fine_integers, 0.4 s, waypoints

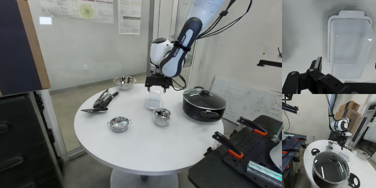R 655 3 117, 22 -21 -95, 68 73 -1, 86. Camera 38 551 499, 74 -51 -44, -56 -83 2
65473,340,11711,10391,26531,-1696,8580

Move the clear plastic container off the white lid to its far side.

68160,-317,8695,10499,26085,-1858,8580
